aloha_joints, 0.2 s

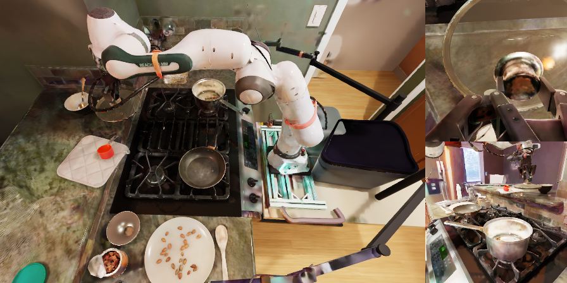R joints 9 31 -18 -63 10 110 -5, 782 -32 286, 27 -1 -96, 4 100 0, 43. Camera 335 584 878, 3 -57 -82, -100 -6 0
[0.161, 0.549, -0.309, -1.093, 0.173, 1.919, -0.087, 0.49]

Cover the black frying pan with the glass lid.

[0.183, 0.498, -0.310, -1.169, 0.169, 1.948, -0.087, 0.04]
